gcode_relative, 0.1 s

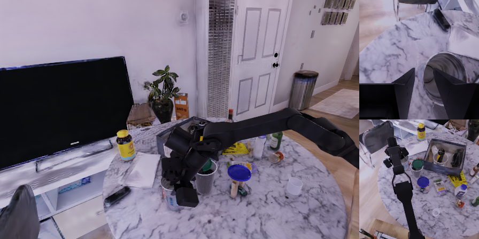R 502 347 133, 44 29 -85, 79 -58 21, 31. Camera 171 609 582, 66 -62 -43, -70 -71 -5

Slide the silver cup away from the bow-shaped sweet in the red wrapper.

G91 G1 X0.4 Y-0.4 Z-2.2 A-0.3 B0.3 C-0.4 S32.2
